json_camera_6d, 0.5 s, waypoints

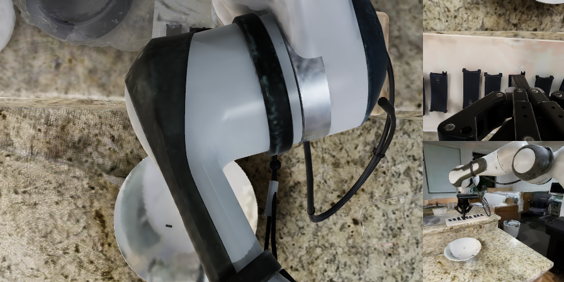R 43 -100 669, 1 12 99, -100 -3 1, 2. Camera 803, -1 -12 -99
{"arm": {"position": [0.043, -0.100, 0.669], "rotation": [-0.030, 0.992, -0.121, -1.000, -0.029, 0.010], "gripper": 0.002}}

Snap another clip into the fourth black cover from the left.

{"arm": {"position": [0.044, -0.097, 0.681], "rotation": [-0.030, 0.992, -0.121, -1.000, -0.029, 0.009], "gripper": 0.001}}
